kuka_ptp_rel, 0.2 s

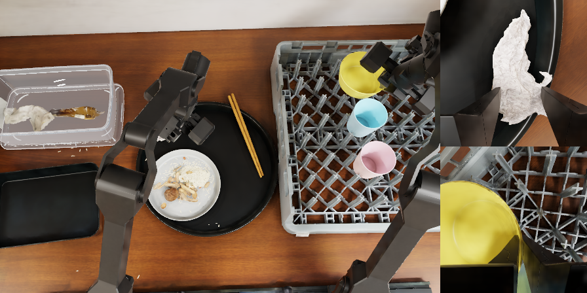R joints -19 124 114 -64 -9 23, 467 -379 152, 32 6 -95, -61 -75 -25, 1. L joints -20 134 105 -55 -14 -158, 458 125 29, 17 20 -97, 63 73 26, 42. Camera 28 24 905, 37 -1 -93, -3 -100 0

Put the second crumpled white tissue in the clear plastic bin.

R: PTP_REL {A1 0.06, A2 -0.22, A3 -2.81, A4 2.57, A5 0.01, A6 0.08}
R: GRIP(0.0)
L: PTP_REL {A1 -0.06, A2 0.15, A3 0.29, A4 -0.20, A5 0.04, A6 -0.09}
L: GRIP(40.1)
